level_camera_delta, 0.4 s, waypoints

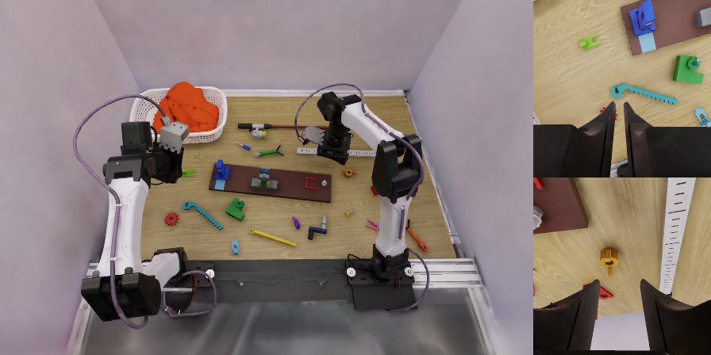R 264 852 564, 6 100 3, 21 -4 98, 43. L -250 727 429, 25 77 59, 92 0 -38, 10. Camera 938, 0 87 49, 100 -1 0

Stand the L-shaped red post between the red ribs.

R530471498506545510501 L500500500500500500501
